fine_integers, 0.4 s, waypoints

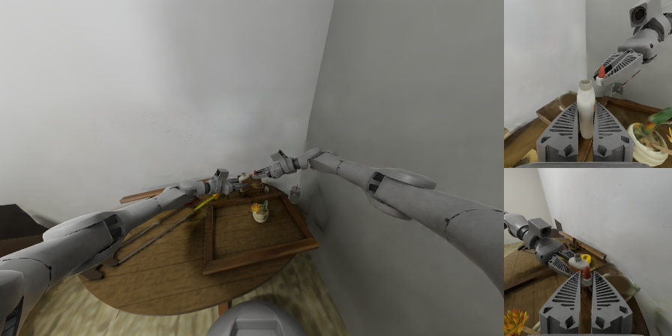R 725 -2 223, 32 80 -50, 93 -37 0, 27. L 724 63 169, 59 -73 -34, -78 -63 -1, 37. Base. Camera 51 22 706, 84 0 -54, -1 -100 0
72496,-196,22333,-19295,-12991,-11034,2677,72419,6321,16869,20136,-9747,14150,3749,0,0,0

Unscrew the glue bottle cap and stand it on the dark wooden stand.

74154,-574,21145,-19814,-12390,-11471,2020,73640,6316,16935,20631,-9134,14467,3091,-16,6,1
